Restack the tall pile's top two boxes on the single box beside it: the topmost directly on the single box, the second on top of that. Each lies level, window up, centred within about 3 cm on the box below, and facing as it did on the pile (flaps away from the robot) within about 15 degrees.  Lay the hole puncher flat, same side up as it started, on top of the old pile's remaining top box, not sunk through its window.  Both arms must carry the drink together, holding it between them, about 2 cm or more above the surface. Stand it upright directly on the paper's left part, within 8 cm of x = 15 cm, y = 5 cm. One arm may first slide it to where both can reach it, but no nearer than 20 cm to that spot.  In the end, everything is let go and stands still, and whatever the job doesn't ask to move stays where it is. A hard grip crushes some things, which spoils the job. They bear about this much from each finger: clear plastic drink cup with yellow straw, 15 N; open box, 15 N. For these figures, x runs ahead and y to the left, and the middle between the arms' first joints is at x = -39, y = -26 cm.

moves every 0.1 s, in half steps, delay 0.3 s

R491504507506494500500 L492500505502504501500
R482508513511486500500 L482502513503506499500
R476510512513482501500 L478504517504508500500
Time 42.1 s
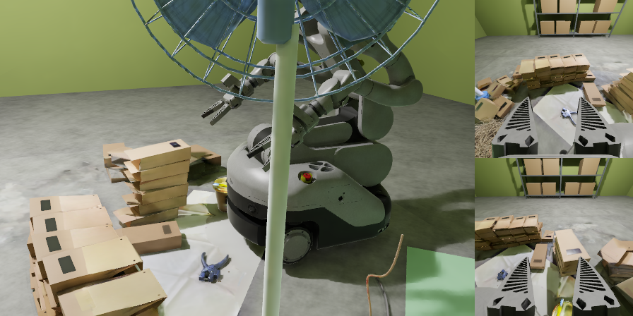C521 R463624682424559471464500593119e607580718 L512626557426561471464500593119e652577609

R478506507510486502500 L479500516504508501500
R477506509510486502495 L480502512504506501500
R476508512513484501495 L479502516504508500500
R476510512513482501500 L478502517504508500500
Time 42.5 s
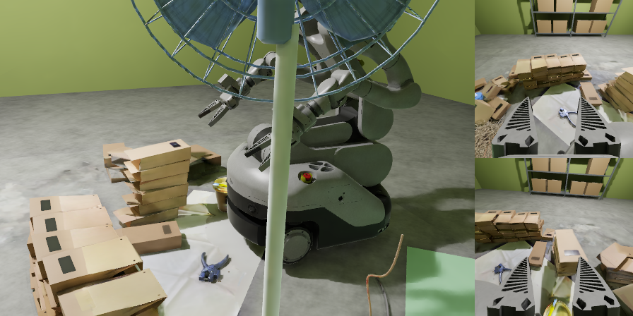C521 R460626685427561469456494590119e601584724 L510627559425562475467499594119e650580606

R479508509511486500500 L480500512502506501500
R479506509511486500500 L480502514504508501500
R477508510513484501500 L478504519504510500500
R476510512513482501500 L479502516504508500500
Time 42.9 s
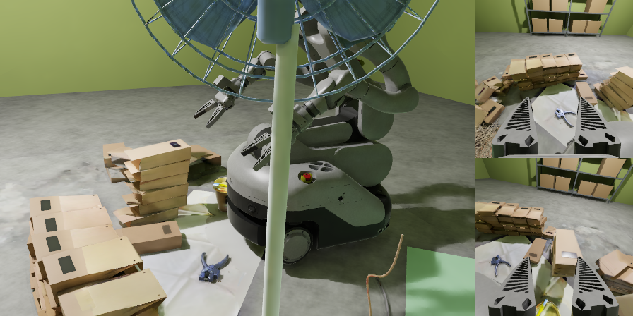C521 R456628688430563466447486584114e593587733 L506627562424562480471496596119e647583603

R479506511510486502500 L480500514504506501500
R477504510512486502493 L480502512504506501495
R474504512512484502493 L479502516504508500495e486508469
R471504515514482503500 L479502516504508500500e484508464
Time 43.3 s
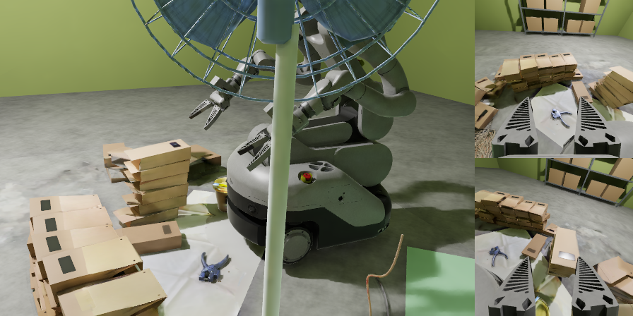C521 R452630690434566465439480577114e585587741 L502627565423562486477494597119e644585599

R476504512512486502500 L482502508500506500500
R475504514512486502500 L481502510502506501500
R473506515512484502500 L479502516504508501500
R472506517515482501500 L478502517504510500500
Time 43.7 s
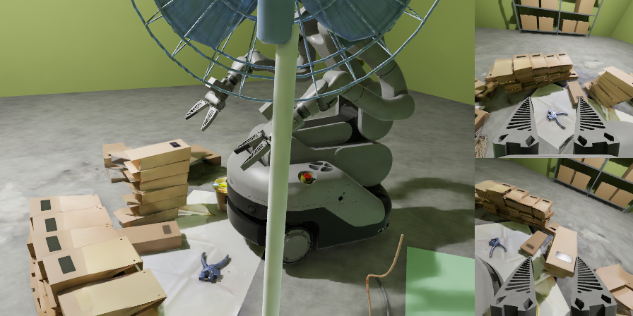C521 R448632693437569463431474568107e577585749 L498628568423563491481491598114e641587594

R475504514512486502500e460478536 L482502513503508499500
R473502513512486502494 L481500510502506501500
R477508515513484501494 L479502516504508501500
R476508517515482501500 L478502519504510500500
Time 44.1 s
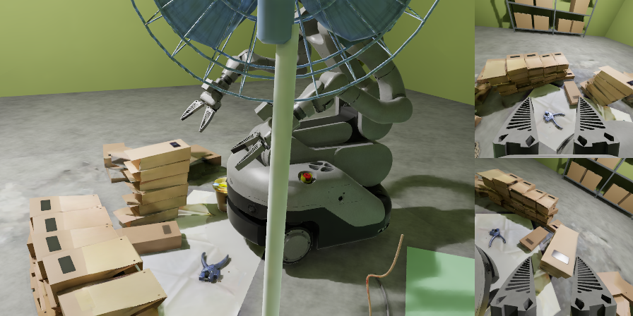C521 R443634696441571462425468558107e570582755 L495628571422563496486489598114e637589590

R475504514512486502500 L479500516504508500500
R475504514512486502500 L479500516504506501496
R475504514512484502500 L478502517504508501500e486500469
R473506515515482501500 L478500517504508500500e485498462
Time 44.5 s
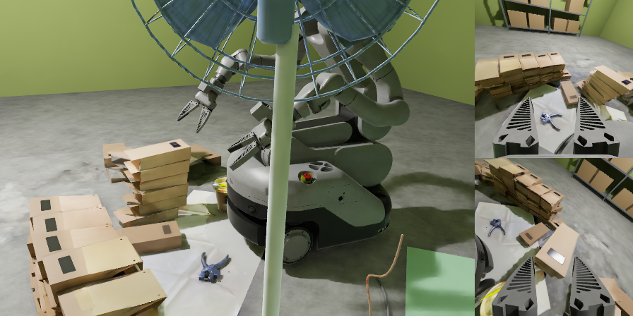C521 R439635698445574463419464547101e563578761 L491629573422563502491486599114e634590586

R475504514512486502500 L481500504500506500500
R473504513512486502494 L482502508502506501500
R476508512513484501494 L480502514504508501500
R473506513515482501500 L476500517504508501500
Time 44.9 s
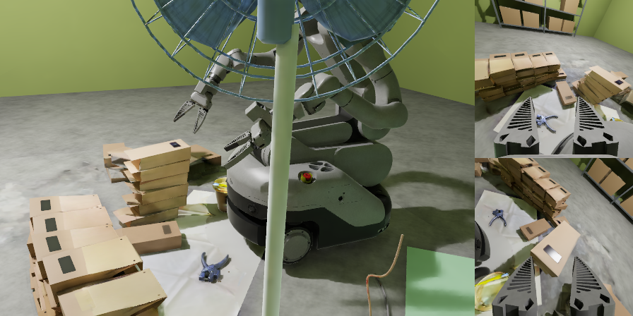C521 R435637702448577463415460535101e556574765 L487629576422562507496483599110e630591582

R478504513512484502500 L480498514502508501500
R478506513512484502500 L479498516504508500500
R478508513513484501500 L480502518504508500500
R473506515515484501500 L478502517504508501500e482494468
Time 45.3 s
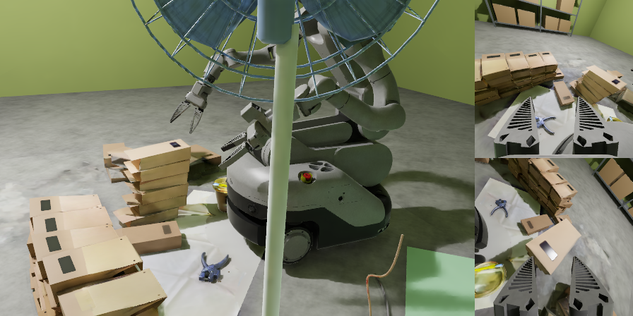C521 R431639705451580465413457523095e550570767 L484630578422562512501482598110e627591578

R474504512512486502500 L482500514504508501500e488490465
R476504512512484502494 L480502507502506501495
R475506514513484501494 L479500511502508501495
R473506515513484501500 L477498515504508500500
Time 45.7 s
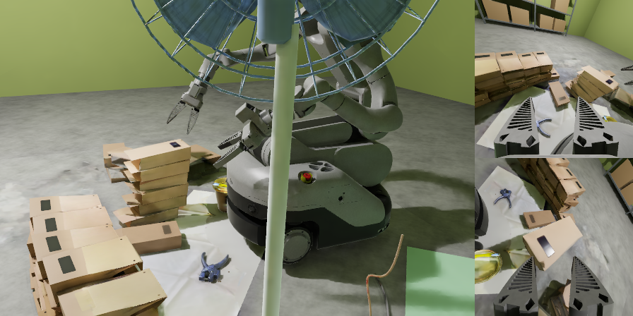C521 R427641707455583467411455510095e544566769 L480630582423561518506478597110e623592574

R473502513512486502500 L480498514504506501500
R475502514512484502500e472498494 L482500514504508501500e482488468
R475504514512484502500e472504489 L479500516504508500500e481484461
R470500512512484502500 L478502507500506500500
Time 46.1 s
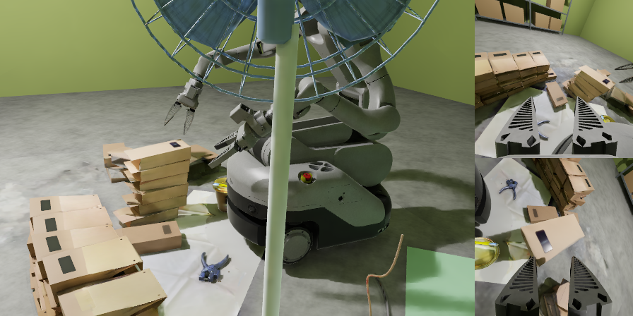C521 R423643710458585469411455497089e537563769 L476631584424561523510476597105e619591569

R472500511512486502500 L480500507500506500500
R472496513511486504494e475506488 L482500508502506501500
R474498512509488504494e480518484 L483498511504506501500
R478498507506490500500 L485498511504506501500e487486472
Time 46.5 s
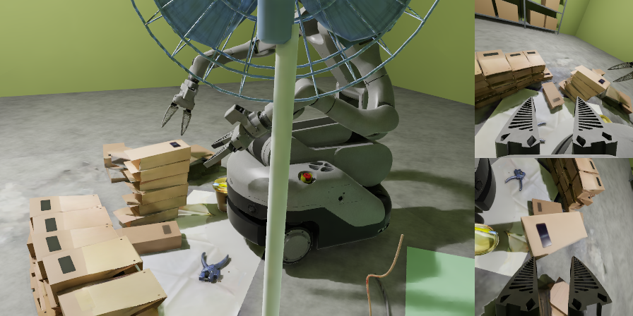C521 R419645713461588472412456484089e532562768 L473631587425560528515474595105e616589564

R478496507506490502500 L488498510502506501500e488482470
R477494509507492503500e486516486 L489502502
R484498509506492502500e489522483 L488500504500504500500
R487498499502494501500 L490498505
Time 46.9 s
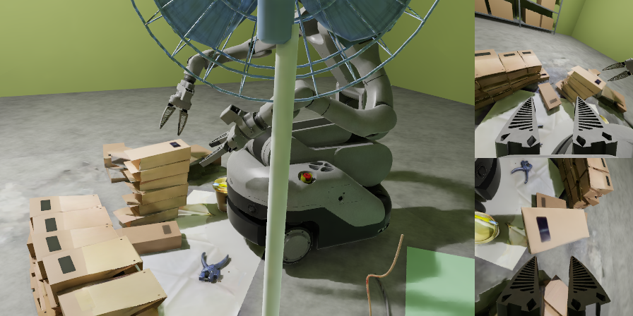C521 R416646715463589474414457474083e528563766 L470631590426559533519472594105e613588560

R490502503504494501500 L492498503502502501500
R488500504506494502500 L493498508504504501500e496484477
R487498506504494501500e489510489 L493500508e494480472
R487496506504496501500e490514488 L493502497
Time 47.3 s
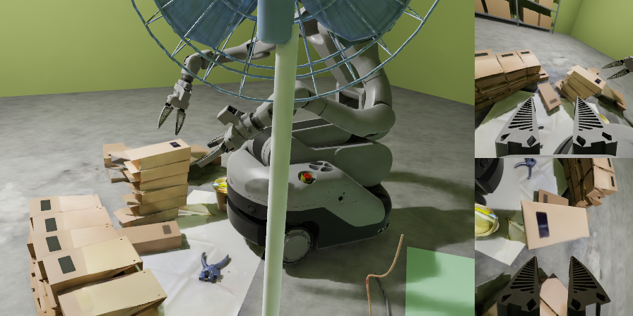C521 R413647717464590476416457468083e526565764 L468632590427560534521472594105e610587557

R490498503504496501500 L493500502500502500500
R491500501504494500500 L492498503
R490502505504494500500 L492498505
R485496507504496501500 L493498508502504501500e491484479
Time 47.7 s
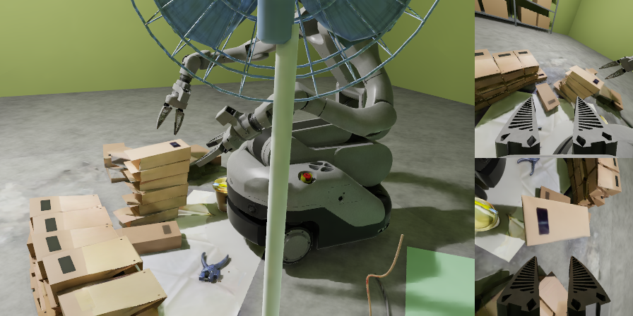C521 R412647718464590477417458464083e524566762 L467632592428559536523470593105e610584554

R489498506504496501500 L493500506e490482477
R492498505506494502500 L491502495
R491500507506494502500 L491500501500502500500
R489500506504494501500 L492498503
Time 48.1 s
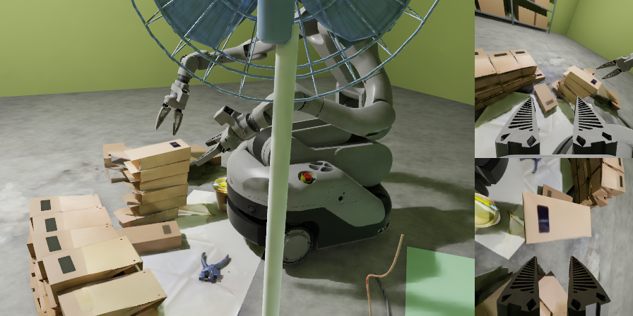C521 R410648718465591478418459460083e522566761 L466632593428558539525469592105e608583552

R492498503e493508491 L495496502
R493494502e496508494 L499498504e497492490
Le497492490
hold
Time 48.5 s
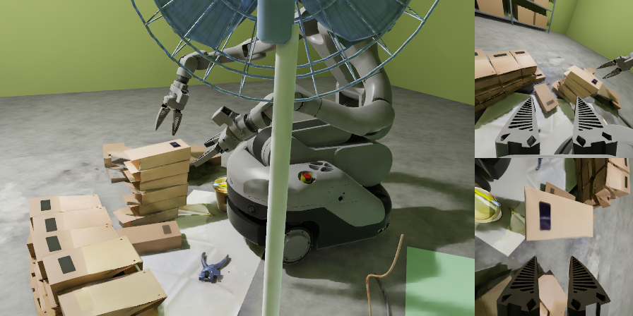C521 R409648720465591479420460456083e521566761 L464632593429558539525470592105e607582551

hold
hold
L494498504502500501500e494498498
L479490520505500504500e485504499
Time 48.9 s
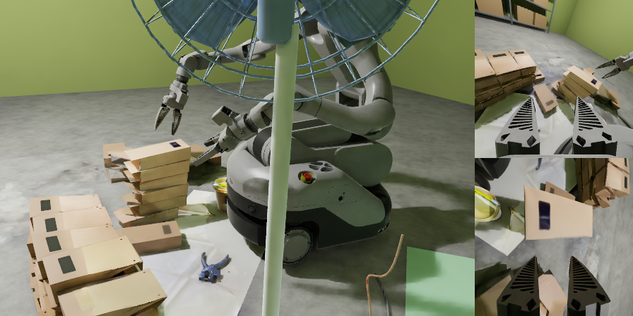C521 R409648720465591479420459456083e521567760 L464632593429558539526469592105e606581550

L458476544510500508500e471510504
L436462566515498510500e456516509
L419446583520496514500e444520513
L407434597524494516500e432522517
L402426610527494514500e419520520
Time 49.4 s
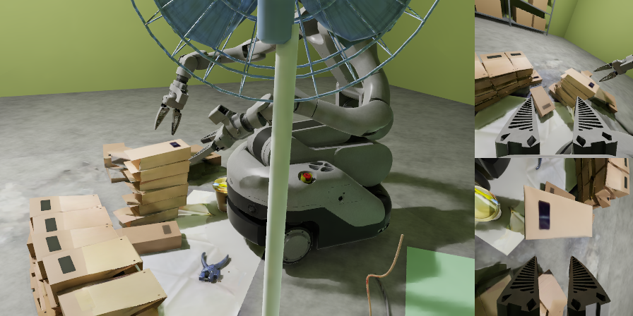C521 R409648720465591479420459455083e521567760 L459630600427554542527466590105e602583550

L400418620530494511500e407516524
L405418626529492507500e398510527
L412422634529492503500e392502531
L426432639527492497500e388494534
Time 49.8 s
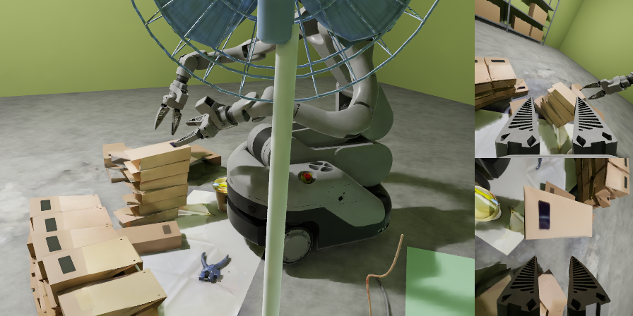C521 R409648720465591479420459455083e521567760 L442619622422540548527453584105e588587554

L439452637523492491500e387484538
L456472637516494485500e385474542
L472496629510494480500e389466543
L490518616502494477500e397458544
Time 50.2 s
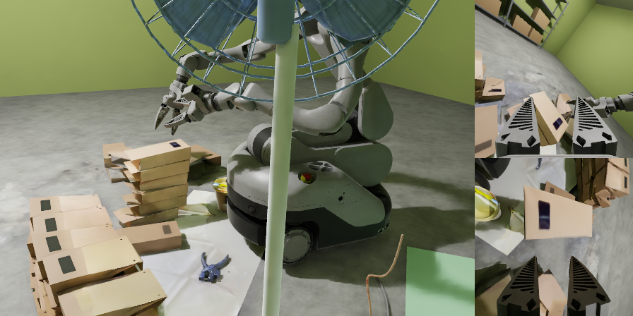C521 R409648720465591479420459455083e521567760 L428608652421532551522437574105e567587561

L506540596495494474500e406454545
L517554573488492474500e416450545
L524568548484492475500e426448542
L527572525479492477500e436450540
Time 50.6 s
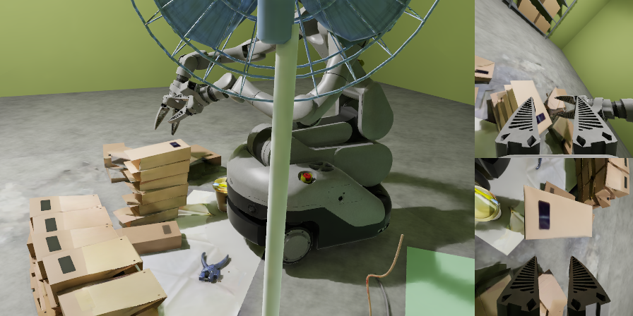C521 R409648720465591479420459455083e521567760 L427613679425543551509431572105e547581570

L525570501476490480500e447452538
L526560488479490483500e457458533
L521550480482490487500e467466524
L513536477484492492500e478474519
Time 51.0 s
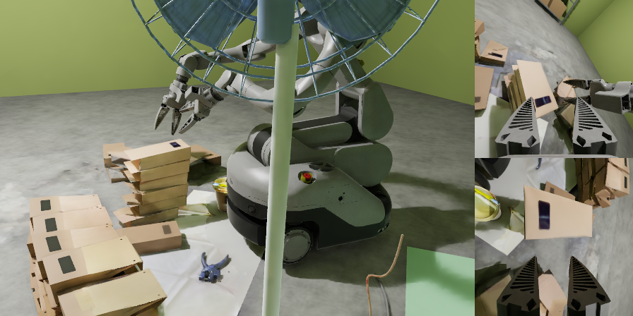C521 R409648720465591479420459455083e521567760 L434629688433562540493441580105e533572578

L506520485491496495500e488484510
L501508492e495492502
L500504496
L503504497
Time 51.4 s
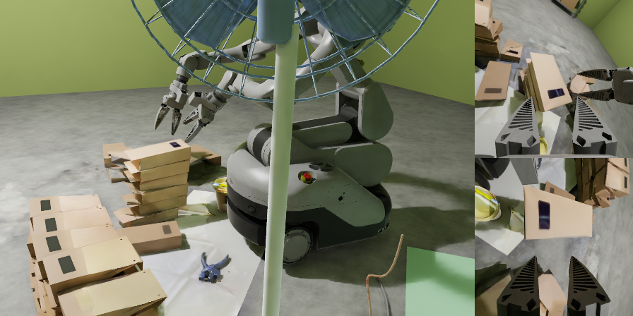C521 R409648720465591479420459455083e521567760 L438639685437572528484452586105e527566583

L503504499
L503504499
L503504499
L503502499
L501502498
hold
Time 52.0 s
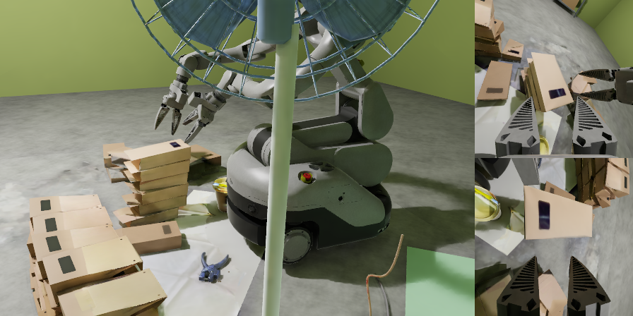C521 R409648720465591479420459455083e521567760 L438640684437573528483452586105e526565583

hold
R500512500 L501512498
R500524500 L499524497
R501532498 L497530497
R498532499 L497530497
R498530499 L496530499e493492506
R499530497 L498530499e493490508
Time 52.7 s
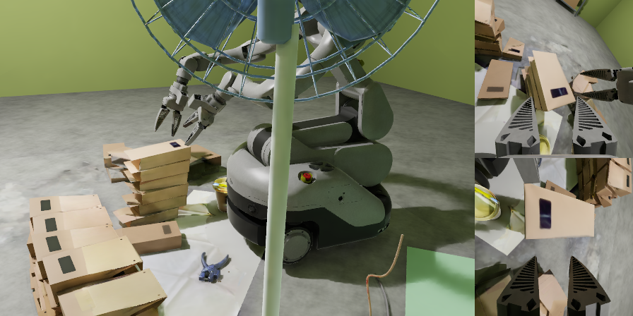C521 R409651720465591480420459455083e521568759 L438643684438573528483453586105e526566584

R499530497 L489520496
R501522498 L492516499
R502522494 L497520503
R503526493 L497522507
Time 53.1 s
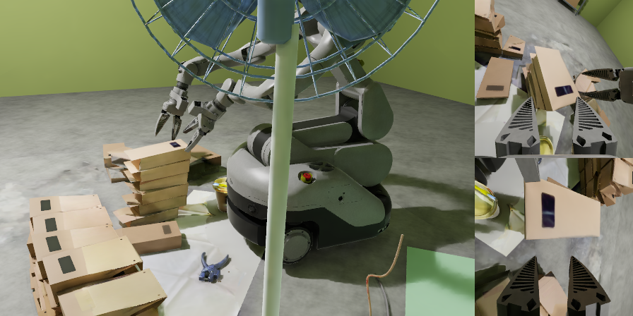C521 R408657720465591480420460455083e521570758 L438649683437573527483453586105e526565585

R503520493 L497518507e492494514
R505512487 L493510512e488488519
R509510482 L485500516
R511510483 L485498518
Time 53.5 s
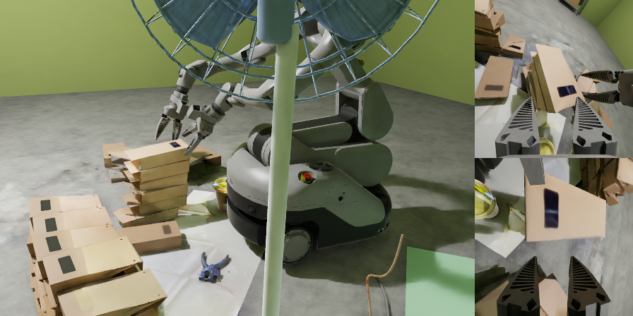C521 R409661720465591480420459456083e521572757 L437654683438573527482453586105e526566587

R512512492 L494502515
R512510492 L497500514
R513508488 L496500516
R513508488 L495500518
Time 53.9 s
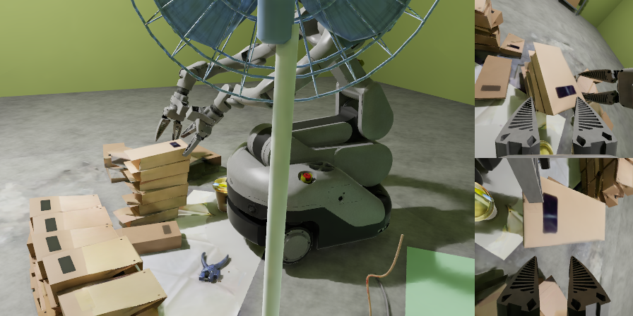C521 R409662717464591479421459455083e521573756 L435655685437573527482453586105e525564590

R512508492 L495500518e490484520
R509506493 L496500516e489484517
R509506493 L488492510
R511506494 L492494510
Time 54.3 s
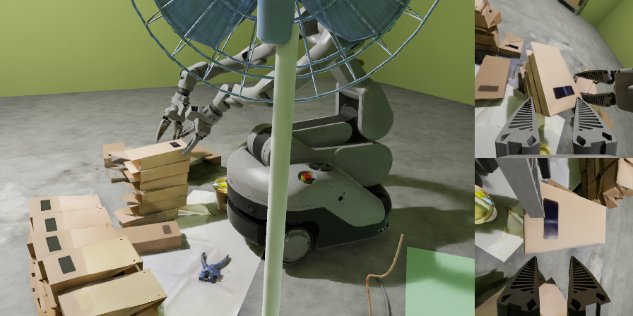C521 R411662715464591479421459455083e522573756 L434655688437573527482453586105e524564593

R511506494 L496498511
R511506494 L496498511
R508506495 L498498512
R510506495 L498498512
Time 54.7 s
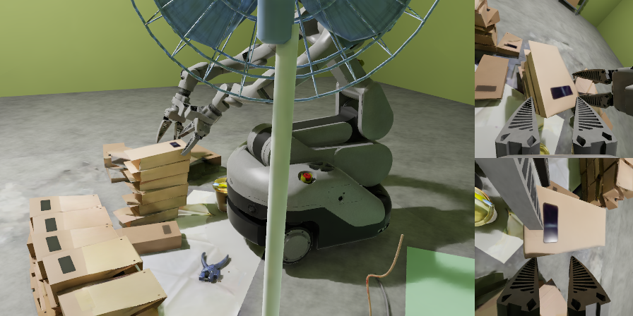C521 R411662713464591479421459455083e523574756 L433655689437573527482453586105e523562595

R510506495 L497498514e494488515
R508506495 L496498511e494486515
R508504495 L492494510
R508504495 L492496510
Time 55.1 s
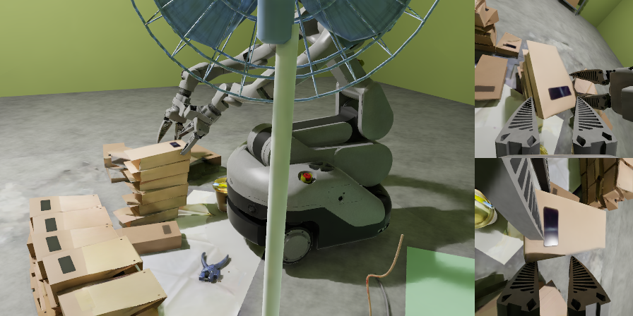C521 R412662711465591479421459455083e523574756 L432655691437573527482453586105e522561597

R510506495 L496498511
R507506498 L499498508
R506506500 L502498507
R506504502 L500500504
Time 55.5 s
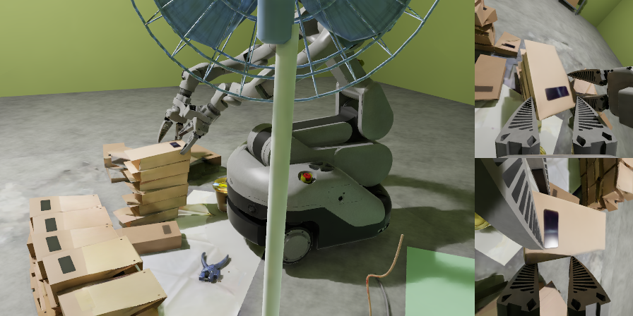C521 R413662710464591479421459455083e524574756 L431655692437573527482453586105e522560599

R506504502 L500500504
R504504501 L502500505
R504504501 L500498504
R504504500
R504504500
R503504499
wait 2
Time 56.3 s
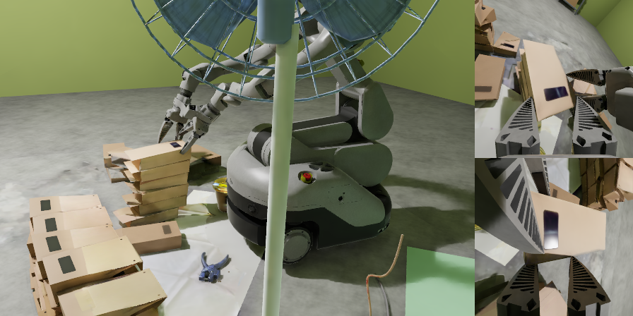C521 R414662710465591479420459456083e524575756 L431655693437573527483453586105e522559600

hold
hold
R501500498 L499500502
R502498494 L499500504
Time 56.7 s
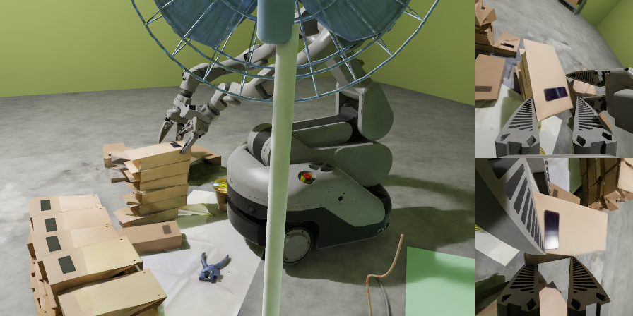C521 R414663710465591479420459456083e524575756 L431655693437573527483453586105e522559600

R501490496 L499492504
R503484497 L501484503
R503480499 L501478503500500500495
R501478496 L500478500500500500495
R501478496 L500478500
R502478494 L500478500
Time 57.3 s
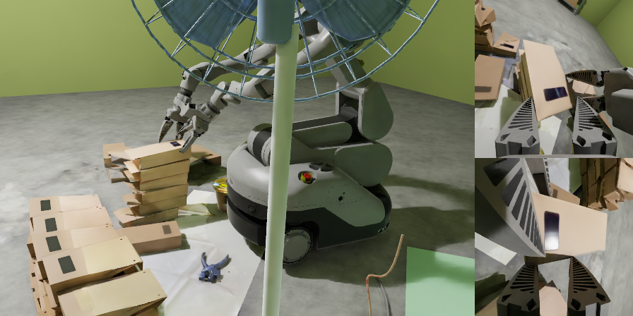C521 R414661710465591480420459455083e524574757 L431653694437573527483453586105e521559600

R502486494 L500486500
R502494494e497490507 L500494500e495488502
R504496495e498490506 Le494490504
R501496496 L497496503
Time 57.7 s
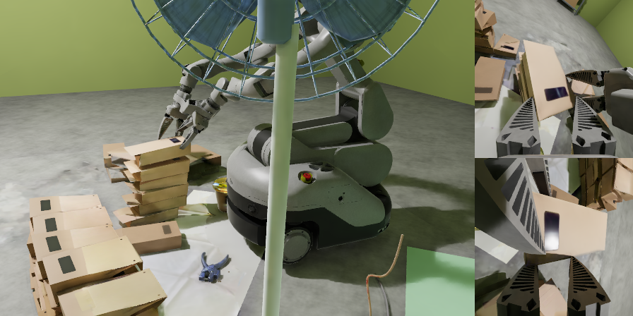C521 R414657710465591480420459455083e524573758 L431649694437573527483453586101e520557599

R501498496 L499498504
R500496496
R500496496
R500496496
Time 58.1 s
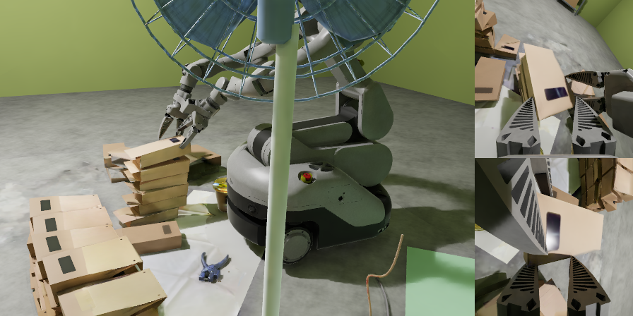C521 R414657710465592480420460455083e524572758 L431649693437573527482453586101e520556599

R500498496
R500498496
R500498496
R500498496
R500498496
R500510496 L501512503
R500522496 L501524503
R500528496 L503530503
R496526494 L501530503
R492514505 L507518492
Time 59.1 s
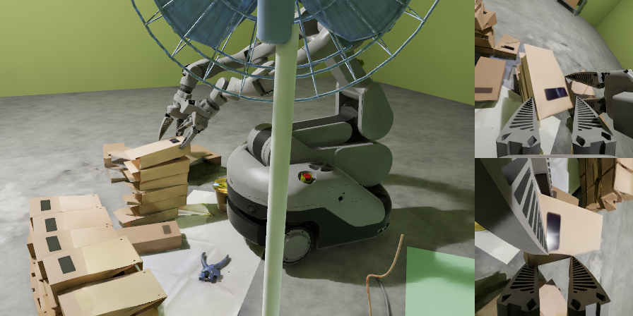C521 R415659710465592480420460456083e524572758 L431650693437573527482453586101e520556599

R485502516 L513508482
R483498523 L515504472
R480496529 L512506462
R487496518 L505506470
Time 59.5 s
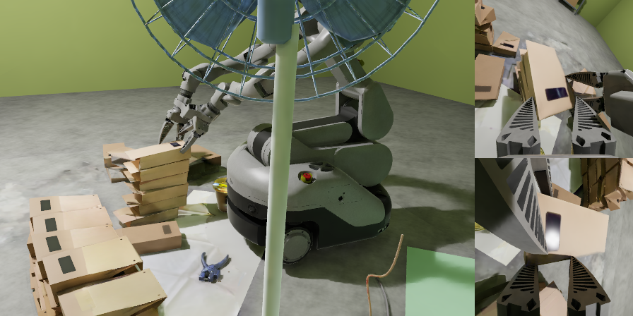C521 R414663711465592480420460456083e524574757 L432654694437573528483452586101e521558600

R487494517 L503502471e493488485
R487492518 L505498470e493484480
R487484518 L503486471
R488478515 L501482475
